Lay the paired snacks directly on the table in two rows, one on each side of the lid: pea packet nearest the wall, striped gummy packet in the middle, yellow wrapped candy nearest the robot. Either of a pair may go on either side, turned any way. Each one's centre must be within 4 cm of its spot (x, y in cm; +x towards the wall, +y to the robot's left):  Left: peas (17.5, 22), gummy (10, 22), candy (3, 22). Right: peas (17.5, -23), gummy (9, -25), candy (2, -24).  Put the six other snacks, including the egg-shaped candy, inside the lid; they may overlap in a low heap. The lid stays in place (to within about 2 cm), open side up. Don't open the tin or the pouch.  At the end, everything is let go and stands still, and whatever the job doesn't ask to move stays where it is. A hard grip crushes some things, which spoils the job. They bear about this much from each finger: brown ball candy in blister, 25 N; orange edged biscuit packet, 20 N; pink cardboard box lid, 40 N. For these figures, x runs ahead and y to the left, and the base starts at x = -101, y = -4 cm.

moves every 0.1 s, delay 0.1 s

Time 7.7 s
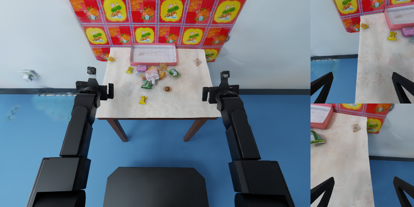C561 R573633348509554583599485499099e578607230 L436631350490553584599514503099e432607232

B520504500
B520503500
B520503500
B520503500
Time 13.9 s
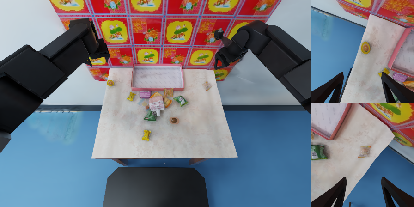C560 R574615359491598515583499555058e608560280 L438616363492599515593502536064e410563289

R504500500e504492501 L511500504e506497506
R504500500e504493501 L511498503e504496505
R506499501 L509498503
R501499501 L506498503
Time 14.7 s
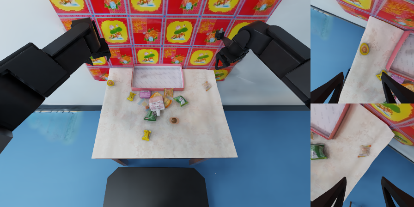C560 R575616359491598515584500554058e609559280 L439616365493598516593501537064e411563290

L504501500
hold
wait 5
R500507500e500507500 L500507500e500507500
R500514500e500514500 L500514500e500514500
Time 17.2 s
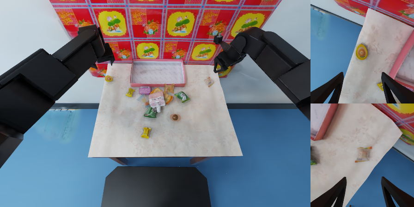C560 R577617364491599515584499555058e610559284 L443619366493599516593501538064e417563291

R497519500e508525501 L493518500e488524502
R496519500e507525501 L491519499e488524501
R497519499e506525501 L489519499e489523500
R497520499e506524500 L488519499e488522499
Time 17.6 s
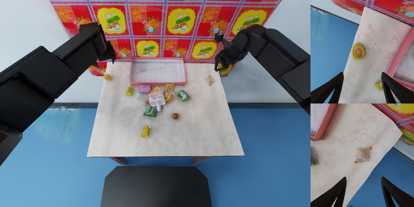C560 R576613362491598515584499554058e609555282 L445614366494599516594500535064e416560291

R497520499e505524500 L485519499e488521499
R497520500e503523500 L483518500e488521498
R496519500e503523500 L481518499e488520497
R496520499e502522500 L480519499501498502500e488519496
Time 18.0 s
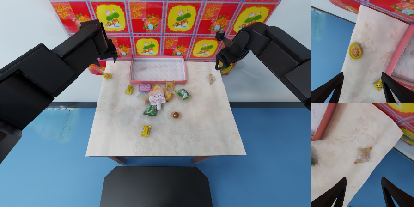C561 R575616364492598515584499554058e609559284 L445617368495599516594499535064e415564293

R497519499e502522499 L479519498e488518496
R497519498e501521499 L477518498500497502500e488517495
R497516496e502517499 L479514495498496501500e488513496
R495515497e502515500 L482513497e488511497
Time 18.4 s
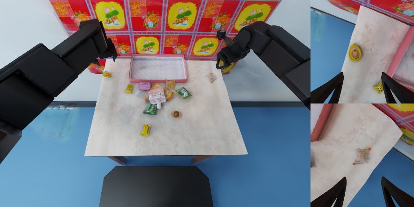C561 R579615363492598516584498555058e612557283 L449616367495598517594499534064e419562293

R496510498e503512500 L481509497500496501500e488509497
R492509495e503509501 L485508495499497501500e488507498
R492507496e504509501 L486506495e488506498
R492506496e504509501 L486504496e488505499
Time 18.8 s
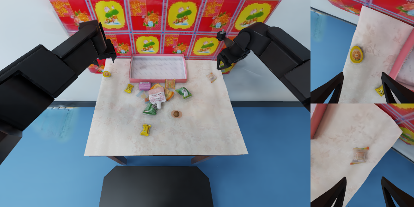C561 R581615364493598516584497554058e612558283 L447616368494598517594500535064e419563292

R492507496e504508501 L486505496e488505499
R493505497e504507501 L488504497e489505499
R497503498e505506501 L488502498e489504500
R498502499e506505501 L489501499e489503501
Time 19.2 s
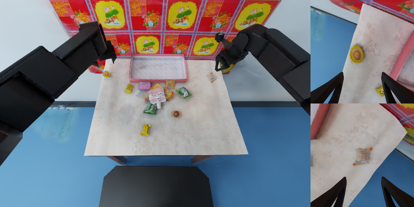C561 R579617363492599515584499554058e612559283 L447617367494598517593500536064e418563292

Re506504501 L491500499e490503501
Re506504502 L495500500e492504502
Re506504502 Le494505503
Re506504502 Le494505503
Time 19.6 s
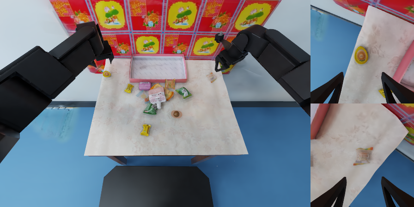C561 R579617363492599515584499554058e612559283 L444617367493598517593500537064e417564291

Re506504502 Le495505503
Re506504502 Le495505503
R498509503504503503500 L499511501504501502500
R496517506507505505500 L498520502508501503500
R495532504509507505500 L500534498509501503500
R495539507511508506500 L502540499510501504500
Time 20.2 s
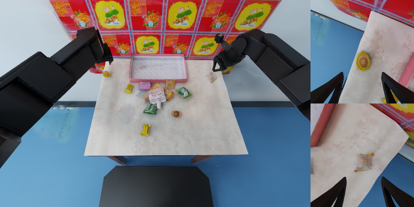C561 R576623366484594529587500549058e610563281 L440626368487595529593501537064e417568288

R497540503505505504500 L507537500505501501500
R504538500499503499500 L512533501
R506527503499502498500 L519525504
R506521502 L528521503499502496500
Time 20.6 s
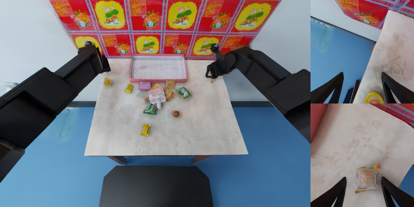C561 R574635367482593532589501545058e607567280 L434635368483593532592503538064e418572284

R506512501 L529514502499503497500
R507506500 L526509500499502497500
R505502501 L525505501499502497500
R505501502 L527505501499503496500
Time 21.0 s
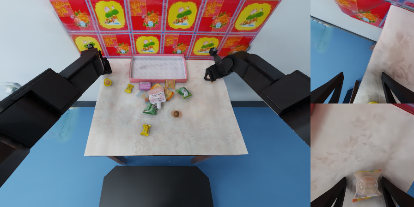C561 R575638367483593531589502545058e606568281 L435637369483593532592504538064e420573285

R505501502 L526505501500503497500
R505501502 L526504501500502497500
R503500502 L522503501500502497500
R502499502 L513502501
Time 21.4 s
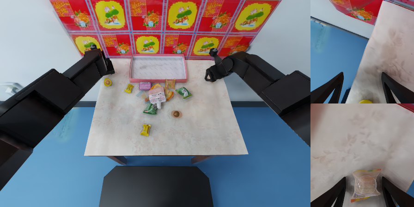C561 R576638367484594531589501545058e606568281 L441638369486594532593501536064e421574285

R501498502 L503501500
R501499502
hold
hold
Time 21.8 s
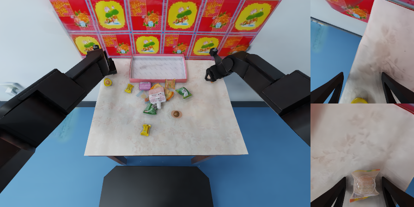C561 R576638367484594531589500545058e606568281 L441638369487594532593501536064e422574286

hold
hold
R500501500500500500460
R500501500500500500460
R500501500500500500460
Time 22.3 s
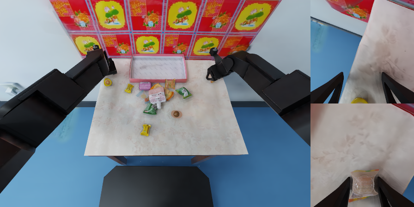C561 R576638367484594531589500545039e606568282 L441638369487594532593501536064e422574286

R500501500500500500462
R500501500500500500462
R500501500500500500462
R501491499 L501490499
R501482498 L501479498
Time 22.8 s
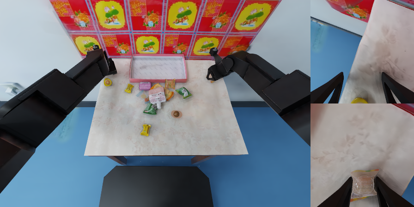C561 R576638367485594530589500545039e607567281 L442638368487594531593501537064e422574286

R499467498501502501490 L501459497501503501500
R502458497501505501490 L495444494502505502500
R496458491502507502490 L486449483505506504500
R488462484503509503490 L481459474506505505500
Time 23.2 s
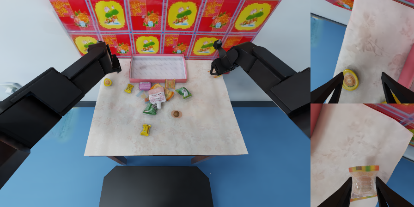C561 R577622366490594532594498535039e610567278 L449622362492595531595498531064e417573284

R481479479502505503490 L489480471503504504500
R480493479501502502490 L492496473501504503500
R489499487 L488499486501502503500
R496501493 L479497496501499504500
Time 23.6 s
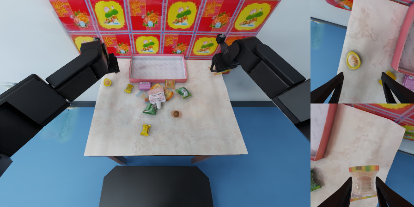C560 R569619361489593534595499532039e610570276 L450621354494595532597497526064e409573280

R500501497 L476496501501498504500
R501502497 L477497501501498504500
R501502497 L476497501501497504500
R501502497 L476497501502498504500
R501502496 L482497501501498504500
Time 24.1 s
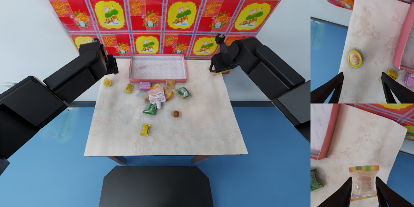C560 R568619361489593534595500532039e610570275 L445620354492594532596499528064e407573279

R501502497 L492498501
R502502499
hold
hold
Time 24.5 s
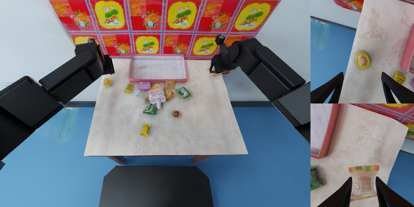C560 R569619361489593534595500532039e610571274 L443620353490594532596501528064e406572279

hold
hold
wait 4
R499510501 L500511500500498500500
R498518503 L500520501500496500500
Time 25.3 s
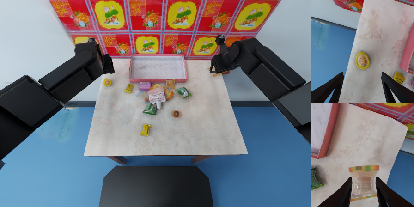C560 R569619361489593534595500532039e610571275 L443620354489594533596501529064e406573278

R498532504 L502534500499494499500
R496541505 L507546498498494498500
R493541502 L518548496496497496500
R495537499497499499490 L524542496496500495500
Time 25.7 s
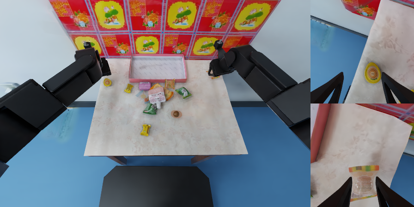C560 R569630363489593535595500531039e607573276 L437631356484593534593503536064e408576277

R497527500 L520530499498501496500
R497522501 L517526497497500497500
R495513501 L520520495497500496500
R495507500 L523514495498501496500
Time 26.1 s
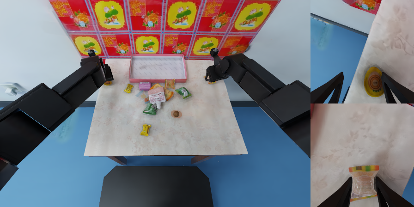C560 R570638363489594533595500531039e604574277 L436637357483593533593504537064e411578277

R495503500 L523510496498502496500
R494502501 L523510496498502496500
R495502500 L522509496499501496500
R496501501 L522509496499501496500
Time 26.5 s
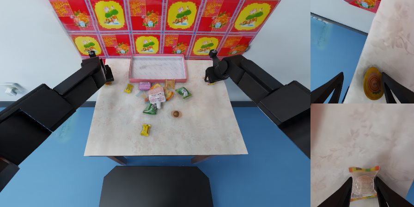C560 R569639363489594533595500531039e604575277 L438638357484593533593503537064e412579277

L519508496498502497500
L510505498
L502502500
hold
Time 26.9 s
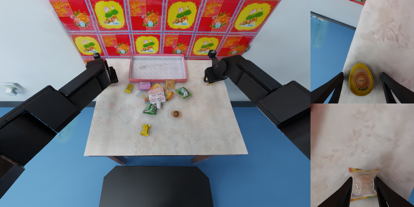C560 R569639363489594533595500531039e603575277 L442639356487594532593501536064e414581277

hold
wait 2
R500501500500500500514 L501500501500500500460
R500501500500500500512 L501500501500500500460
R500501500500500500511 L500501500500500500460
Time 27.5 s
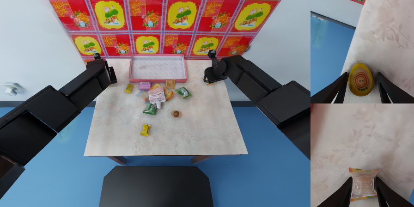C560 R569639363489594533595500532048e603575277 L442640356487594532593501536037e414581277

L500501500500500500464
L500501500500500500464
L500501500500500500464
hold
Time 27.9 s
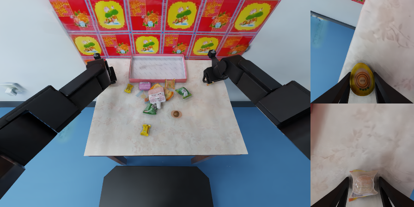C560 R569639363489594533595500532049e604574277 L442640356487594532593501536037e414580277

R501490499 L501489499
R501478497 L501477498
R499460496501490501500 L503459498502507501490
R501448495502481502500 L499442503504513502490
R495450487503475501500 L510445513506518503490
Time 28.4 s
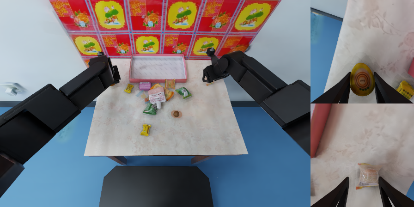C561 R569628359484595528590501545049e610571275 L454629352495596528596498526037e416576280

R482458477504470500500 L523459521506520504490
R462478460502466501500 L547480522503521503490
R455489452501466501500 L562491523501520501490
R453494448500467501500 L574499524500521500490
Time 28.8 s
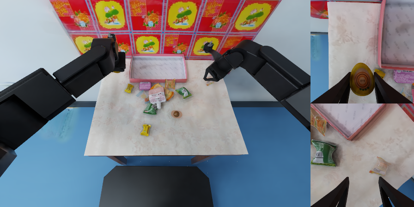C561 R557617347473594522561499579049e616565274 L470618361501594534600500497037e420569288

R456499445499467501500 L570502525500520500490
R458502446499467501500 L552504523500516501490
R458502449500468501500 L542505521500512502490
R462502456500472501500 L526505515500508502490
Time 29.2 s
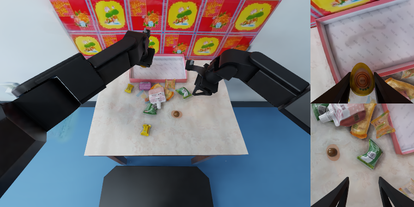C561 R542618327467594507520500598049e615566274 L496618369511594533595499470037e436566297

R463500462500475501500 L517503510500505501490
R474499474500483500500 L504502506
R483498484501489500500 L498501504
R492496494501495501500 L498499503
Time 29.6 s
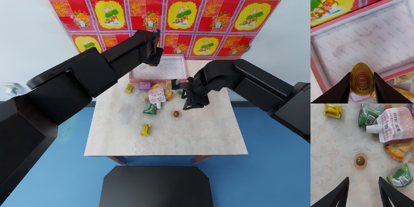C561 R531620315466594497495502600049e612567277 L500620370512594531594500466037e442565300

R497496499e501494504 L499498503
R499496501e502494504 L499498502
R501496501 L499498502
R500496501
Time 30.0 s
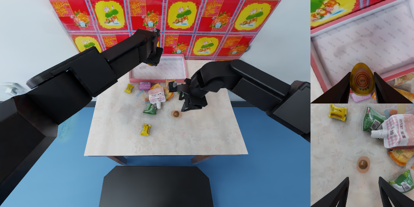C561 R530619315466594496493501600049e611567278 L500619371511594532594500466037e442564300

R500496501
R500497501
R502498501
R502500501
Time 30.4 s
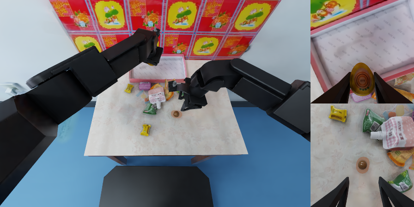C561 R529618315465594497492500600049e611566278 L500619371511594532594500466037e442564300

R502501501
hold
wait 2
R498510500 L500510502
R496518499 L500519504
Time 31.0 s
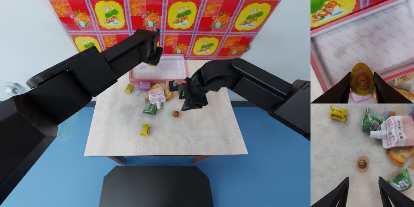C561 R529618315465594498492500600049e611567278 L501619372512594533594500465037e443564300

R493532497 L501533504
R490542493 L505541502
R489542489497499500500 L506540499497499501490
R493537491497500499500 L503538496497499501490
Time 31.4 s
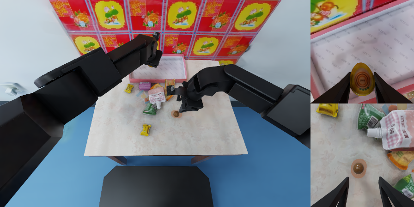C561 R528629316465594500493498600049e608570277 L501628376512593535594501465037e447565300

R496528494 L501533494497499501490
R495524494 L501528493497499501490
R496517493 L503519494
R496511493 L505512493
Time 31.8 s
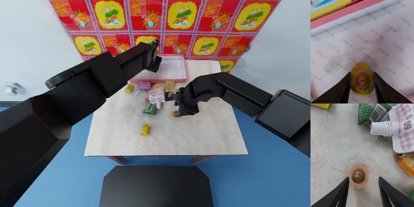C561 R527636316466594499494498600049e606573277 L500636376510593534594502466037e451566300

R496508494 L505508493
R496507494 L506507494
R496507494 L506507493
R496507494 L506507494
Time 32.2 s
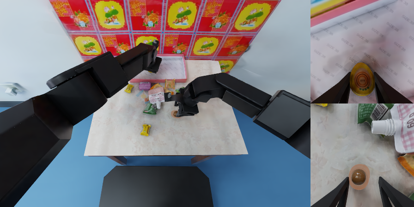C561 R527636316466594499493499600049e606573277 L500636376510594534594502466037e452566300

R497506494 L506507494
R500505497 L504505496
R500502499 L500503499
L499502500
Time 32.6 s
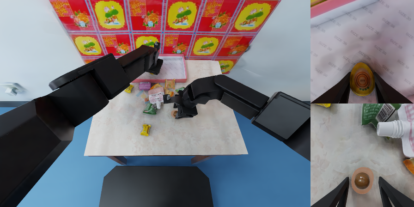C561 R527637315466594498493500600049e605574276 L501638375511594533594501466037e452566300

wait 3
R499501500500500500495 L499501500500500500514
R499501500500500500495 L499501500500500500512
R499501500500500500491 L499501500500500500511
R501501500500500500491
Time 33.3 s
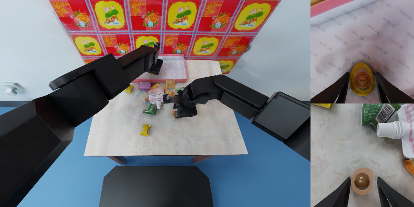C561 R526637315466594498493500600042e605574276 L501638375511594533594501466047e452566300

R501501500500500500491
R501501500500500500491
R501501500500500500491
R501501500500500500491
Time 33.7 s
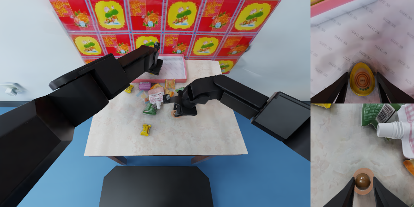C561 R526637315466594498493500600026e605574277 L501638375511594533594501466047e452566300

R501501500500500500491
R501501500500500500491
R501501500500500500495
R501501500500500500495
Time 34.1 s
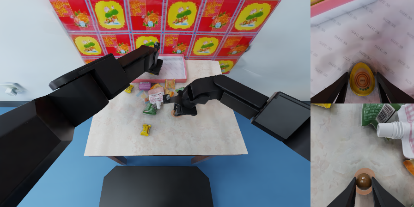C561 R526637315466594498493500600025e605574277 L501638375511594533594501466047e452566300

R500501500500500500495
R500501500500500500505
R502490500 L498490499
R503479500 L498479498
R502465502500508501500 L496459497502499499500
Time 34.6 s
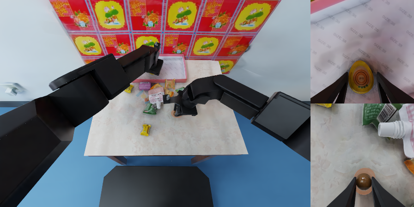C561 R526636313466594495492502600025e606574276 L505635372512595531594500465047e450566300

R504459506501517500500 L481449498502496500500
R503457514502524500500 L458455487503495501500
R501462517500529500500 L446464475504494501500
R499474525499530500500 L440481462503495500500
